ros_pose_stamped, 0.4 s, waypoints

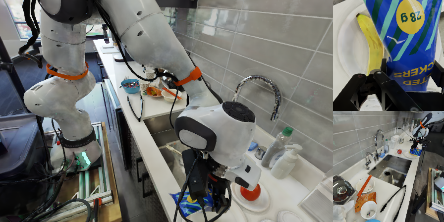R 386 -424 285, 3 -3 -100, 31 95 -2, 64. Camera 120 -614 810, 34 75 -56, 92 -38 5
pose: {position: {x: 0.3860, y: -0.4237, z: 0.2849}, orientation: {x: 0.158, y: 0.987, z: -0.013, w: 0.015}}
gripper: {position: 0.0641}

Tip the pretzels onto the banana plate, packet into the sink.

pose: {position: {x: 0.3895, y: -0.4235, z: 0.2830}, orientation: {x: 0.146, y: 0.989, z: -0.003, w: 0.021}}
gripper: {position: 0.0636}
